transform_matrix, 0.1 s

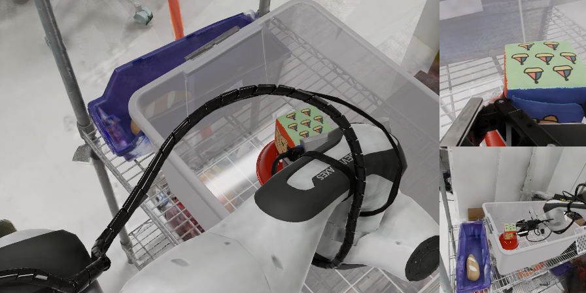R 809 77 111, 28 83 -49, 95 -32 -1, 69. Camera 357 -255 907, 34 44 -83, 79 -61 0
matrix: 0.165 0.946 0.279 0.809 0.457 -0.324 0.828 0.077 0.874 -0.009 -0.486 0.111; gripper: 0.069

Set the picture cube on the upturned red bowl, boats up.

matrix: 0.170 0.945 0.278 0.808 0.459 -0.325 0.827 0.075 0.872 -0.013 -0.490 0.112; gripper: 0.035
